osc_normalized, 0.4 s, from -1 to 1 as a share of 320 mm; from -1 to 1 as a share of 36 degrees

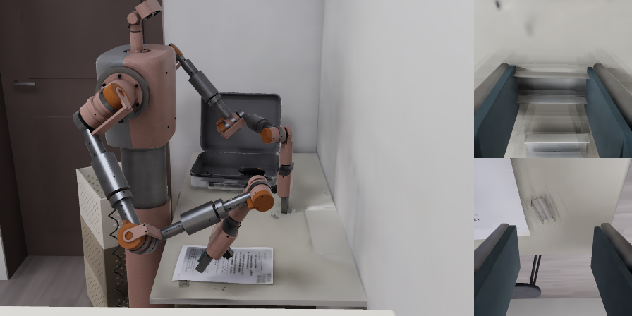R 283 -465 80, -53 0 -85, 1 -100 -1, 32. L 504 68 12, 0 0 -100, 11 99 0, 30. Camera 518 -1776 879, -10 93 -34, 99 10 0

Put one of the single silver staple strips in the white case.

[0.000, 0.000, 0.000, 0.000, 0.000, 0.000, 0.17, -0.009, -0.007, 0.118, 0.000, 0.000, 0.000, 1.00]
